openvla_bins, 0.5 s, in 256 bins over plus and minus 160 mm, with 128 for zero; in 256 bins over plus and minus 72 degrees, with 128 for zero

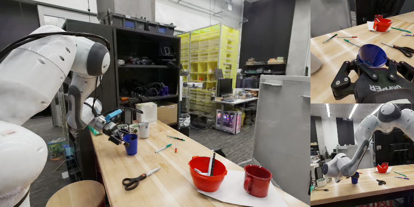R -128 208 872, 87 49 -11, -23 19 -96, 80. Camera 446, -1 -98 -20

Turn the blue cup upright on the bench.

128 128 128 128 128 128 255
